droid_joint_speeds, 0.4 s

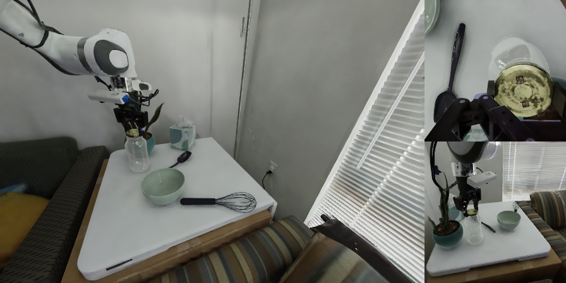R joints 12 54 13 -68 -11 120 9, 716 259 179, 0 0 -100, -25 97 0, 67. Camera 403 -304 439, 77 46 -45, 53 -85 5

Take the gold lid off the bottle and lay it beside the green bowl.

[-0.17, -0.52, 0.06, -0.76, 0.04, 0.24, 0.04, 0.69]
